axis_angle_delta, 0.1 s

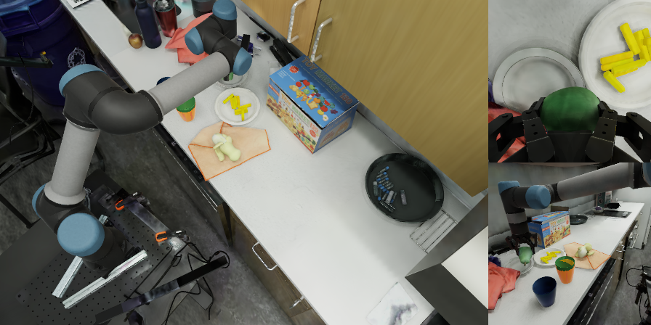R 768 104 79, -1 0 -100, -86 -51 1, 55. Camera 106 -534 1120, 34 29 -89, 64 -76 0

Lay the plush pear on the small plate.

position: 0.9 0.0 -0.6; rotation: 0.76 0.60 -0.27 0.1; gripper: 1.5
